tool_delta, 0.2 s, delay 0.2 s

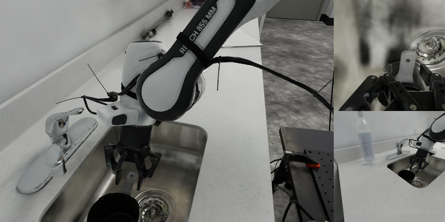R -95 483 374, -15 94 -31, 97 9 -22, 52. Camera 406, 0 58 82, 100 0 0

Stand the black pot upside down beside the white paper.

R501499503500500500500
